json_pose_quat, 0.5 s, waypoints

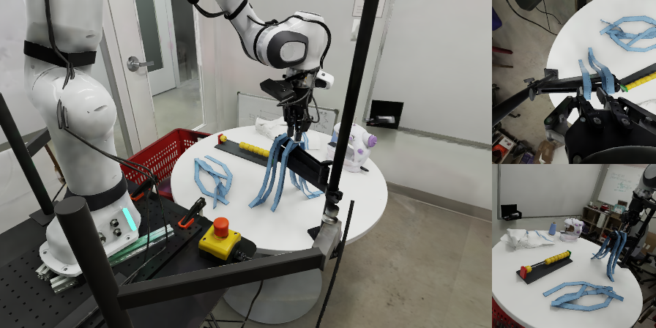R 495 -263 281, -2 1 -100, 55 83 0, 38. Camera -259 -560 687, 71 45 -54, 53 -85 0
{"arm": {"position": [0.495, -0.263, 0.281], "rotation": [0.011, -0.288, -0.958, -0.002], "gripper": 0.038}}

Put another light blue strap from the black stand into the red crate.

{"arm": {"position": [0.490, -0.265, 0.271], "rotation": [0.001, -0.259, -0.966, -0.001], "gripper": 0.037}}
